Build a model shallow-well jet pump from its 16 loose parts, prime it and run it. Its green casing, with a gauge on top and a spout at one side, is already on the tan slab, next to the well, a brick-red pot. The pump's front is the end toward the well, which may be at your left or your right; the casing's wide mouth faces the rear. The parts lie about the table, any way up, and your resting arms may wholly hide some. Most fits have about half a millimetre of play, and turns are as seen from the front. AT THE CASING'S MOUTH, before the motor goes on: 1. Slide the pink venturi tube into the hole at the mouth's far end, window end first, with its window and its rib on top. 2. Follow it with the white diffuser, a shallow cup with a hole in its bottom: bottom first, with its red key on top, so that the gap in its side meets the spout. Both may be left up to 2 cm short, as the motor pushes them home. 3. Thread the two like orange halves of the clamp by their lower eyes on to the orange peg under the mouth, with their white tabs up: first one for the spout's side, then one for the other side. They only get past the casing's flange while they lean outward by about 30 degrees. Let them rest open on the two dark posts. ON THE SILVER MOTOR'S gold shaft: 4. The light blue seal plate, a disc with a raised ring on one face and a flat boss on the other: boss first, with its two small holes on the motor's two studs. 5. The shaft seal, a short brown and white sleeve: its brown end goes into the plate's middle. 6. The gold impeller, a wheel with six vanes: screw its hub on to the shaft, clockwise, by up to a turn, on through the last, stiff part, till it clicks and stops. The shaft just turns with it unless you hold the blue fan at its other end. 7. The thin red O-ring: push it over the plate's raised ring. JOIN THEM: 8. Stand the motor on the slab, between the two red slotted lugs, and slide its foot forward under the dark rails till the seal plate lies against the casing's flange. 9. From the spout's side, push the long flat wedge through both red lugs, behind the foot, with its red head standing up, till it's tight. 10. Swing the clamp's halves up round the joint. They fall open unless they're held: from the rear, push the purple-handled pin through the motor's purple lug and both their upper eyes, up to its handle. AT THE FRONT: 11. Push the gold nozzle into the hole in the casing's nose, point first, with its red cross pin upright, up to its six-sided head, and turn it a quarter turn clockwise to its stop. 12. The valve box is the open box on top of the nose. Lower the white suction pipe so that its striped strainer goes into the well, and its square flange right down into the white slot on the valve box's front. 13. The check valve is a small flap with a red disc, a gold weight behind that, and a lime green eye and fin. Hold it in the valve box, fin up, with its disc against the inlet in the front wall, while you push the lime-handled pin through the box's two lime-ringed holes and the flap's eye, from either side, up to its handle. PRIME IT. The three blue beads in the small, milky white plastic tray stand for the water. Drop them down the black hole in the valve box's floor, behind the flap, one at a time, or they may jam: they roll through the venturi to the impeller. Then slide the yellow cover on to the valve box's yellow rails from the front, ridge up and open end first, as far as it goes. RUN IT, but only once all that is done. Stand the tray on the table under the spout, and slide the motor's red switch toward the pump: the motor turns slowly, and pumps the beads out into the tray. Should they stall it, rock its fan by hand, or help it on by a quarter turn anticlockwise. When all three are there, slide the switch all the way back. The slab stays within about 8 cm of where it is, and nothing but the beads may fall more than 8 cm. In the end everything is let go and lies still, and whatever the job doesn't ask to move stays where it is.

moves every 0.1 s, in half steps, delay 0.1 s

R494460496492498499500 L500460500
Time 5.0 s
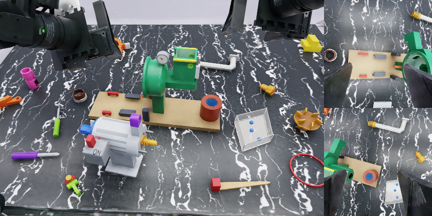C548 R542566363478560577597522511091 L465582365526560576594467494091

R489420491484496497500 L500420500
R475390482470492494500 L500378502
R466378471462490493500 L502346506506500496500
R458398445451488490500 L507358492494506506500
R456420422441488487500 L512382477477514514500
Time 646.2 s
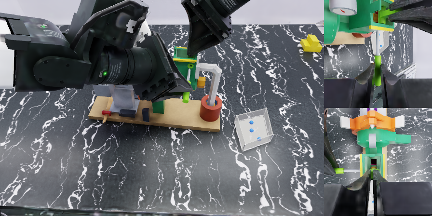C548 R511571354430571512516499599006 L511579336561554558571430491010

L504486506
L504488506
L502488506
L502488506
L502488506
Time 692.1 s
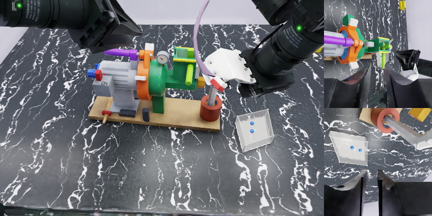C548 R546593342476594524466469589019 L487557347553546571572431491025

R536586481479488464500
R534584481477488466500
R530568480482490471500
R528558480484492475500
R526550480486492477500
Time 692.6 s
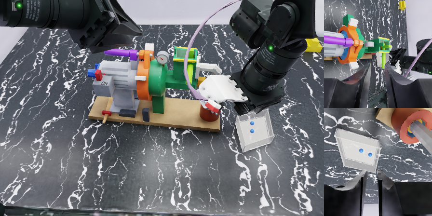C548 R548603341486598514459482589019 L487557347553546571572431491025

R526552480484492477500
R524550480484494477500
R524542482488494479500
R521534484489494481500
R521532484491494481500
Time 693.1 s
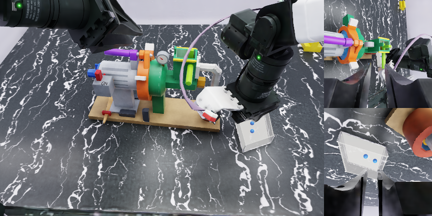C548 R549609340492599506456491589019 L487557347553546571572431491025

R521532486489494481500
R521530486491494481500
R519522487493494485500
R519514489497494488500
R517508489497494488500
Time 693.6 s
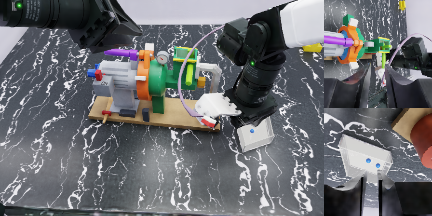C548 R549613340495600502454496589019 L487557347553546571572431491025

R517508489497496488500
R517508489497496488500
R517508491499496488500
R515508493499496490500
R513508491497498492500
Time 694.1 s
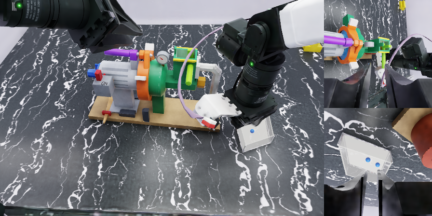C548 R550612340497600503453496588019 L487557347553546571572431491025

R511510491496500494500
R509508489
R507506489
R505504490
R503502492
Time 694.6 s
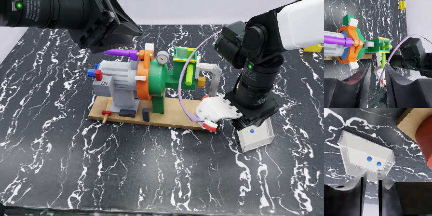C548 R551613340501600503452498588019 L487557347553546571572431491025

R500500496
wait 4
R498510498500494502500
R498520496500490502500
R498526496500486502500
R494524504504484504500
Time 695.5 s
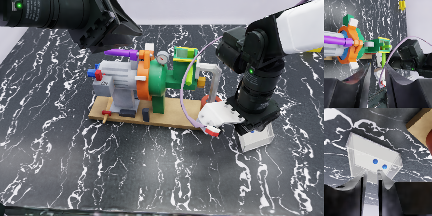C548 R553615337502600500451501587019 L487557347553546571572431491025

R489518511506484504500
R487518513506484504500
R487516513506484504500
R489520511506484504500
R491518509504486504500
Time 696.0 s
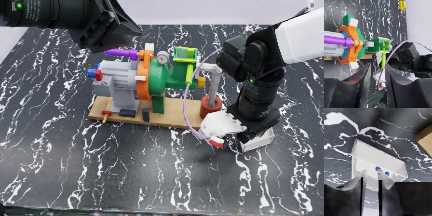C548 R553618336502600500444501583019 L487557347553546571572431491025

R492518505504490504500
R492518505502492504500
R492516505502494504500
R492516505502496506500
R494516502
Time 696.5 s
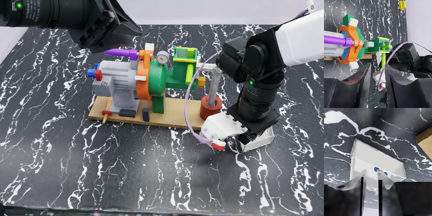C548 R552620337502600502441500581019 L487557347553546571572431491025

R492506505
R493500508
R493500508
R493500508
R493500508
R493500508
R493500508
R493500508
R491500507
R493500508
R491500509
R489500511
R489498511
R491500511
R491500511
R489498511
R489498511
R489498511
R491498511
R491500511
R489498511
R489500511
R491498511
R491498511
R491500511
R489500511502500504481
R489500511502500504481
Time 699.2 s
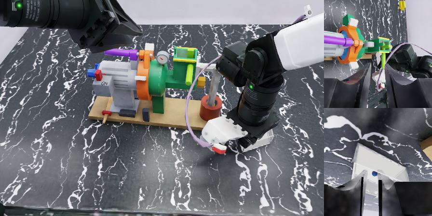C548 R552621337501600502441499580012 L487557347553546571572431491025

R491498507500500502489
R496498502498500502493
R496498502498500502493
R496498502498500502493
R496484502
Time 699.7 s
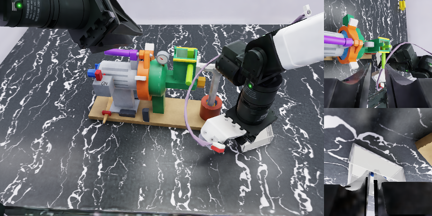C548 R552621337501600502441499580008 L487557347553546571572431491025

R498468502
R498454502
R502442504
R508450501
R512458499504502496493
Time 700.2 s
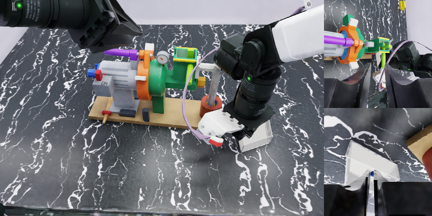C548 R549618338498600500440499580008 L487557347553546571572431491025

R514466497506502496493
R512466501508502497493
R510466505508502497493
R510468503508504497493
R510472505508502497493
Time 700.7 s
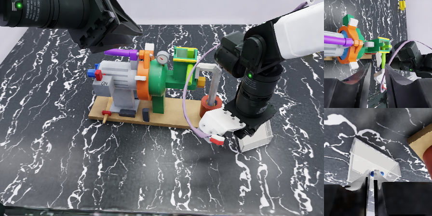C548 R550616337499600499440500580008 L487557347553546571572431491025

R508480507506502496493
R508490505
R506498504
R504502502
hold
